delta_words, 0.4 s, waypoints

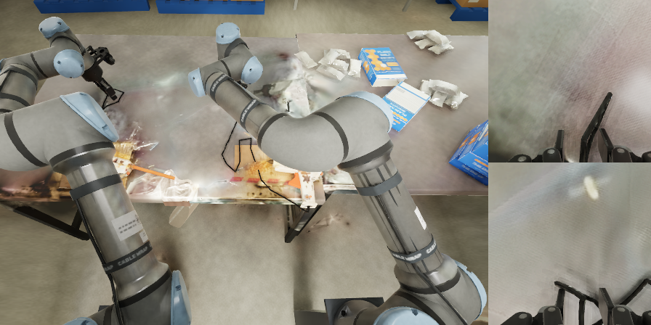R -48 733 765, 0 99 14, 100 1 0, 35. L -556 731 768, 9 99 10, 76 0 -65, 35. Camera 1423, 1 86 51, 100 -1 0

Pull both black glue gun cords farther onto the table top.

R right 1 up 66 near 21 tipaway 0 open 22 L left 1 up 68 near 18 tipaway 0 open 21
